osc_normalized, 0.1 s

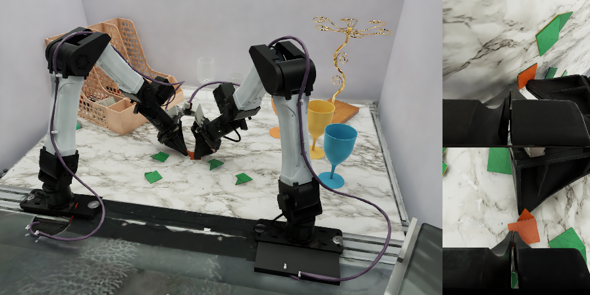R 278 11 21, -1 79 -61, 100 1 -1, 0. L 297 55 13, 9 -62 -78, 16 -76 63, 0. Camera -641 -243 687, 81 16 -56, 19 -98 0

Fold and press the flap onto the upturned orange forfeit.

[0.000, 0.000, 0.000, 0.003, -0.003, 0.001, 1.00, -0.001, 0.000, -0.003, 0.000, 0.000, 0.000, 1.00]
